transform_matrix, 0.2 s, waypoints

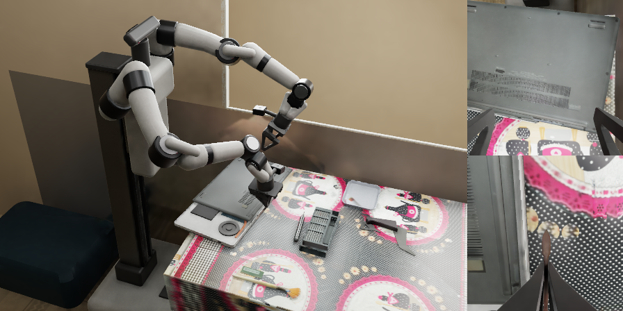R 457 -71 64, 4 17 -99, 98 -19 0, 4. L 398 128 181, -43 -11 -90, 2 99 -13, 90. Camera 825 -1460 1245, -27 78 -56, 94 33 0
right matrix: 0.184 0.982 0.036 0.457 0.968 -0.187 0.168 -0.071 0.172 0.004 -0.985 0.064; gripper: 0.004
left matrix: -0.902 0.017 -0.431 0.398 0.070 0.992 -0.109 0.128 0.426 -0.128 -0.896 0.181; gripper: 0.090

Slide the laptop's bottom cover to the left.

right matrix: 0.168 0.985 0.031 0.474 0.968 -0.171 0.182 -0.046 0.185 -0.001 -0.983 0.064; gripper: 0.000
left matrix: -0.902 0.017 -0.432 0.398 0.071 0.992 -0.109 0.128 0.426 -0.128 -0.895 0.181; gripper: 0.089
